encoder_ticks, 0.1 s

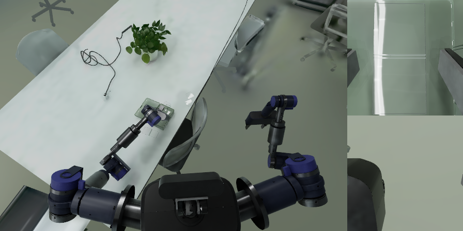R joints 119 -69 -68 -106 13 139 -3, 421 -470 117, 2 -1 -100, -1 -100 1, 90. L joints 50 93 -56 -77 -13 84 -18, 588 101 39, 37 -24 -90, -55 -84 0, 63. Camera -91 33 1286, 47 0 -88, -5 -100 -2
3397,1265,1272,848,2194,3624,2010,90,2621,3106,1413,1177,1897,3008,1840,63

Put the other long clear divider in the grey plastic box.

3394,1267,1274,847,2194,3624,2009,90,2566,3095,1410,1142,1828,3130,1902,70
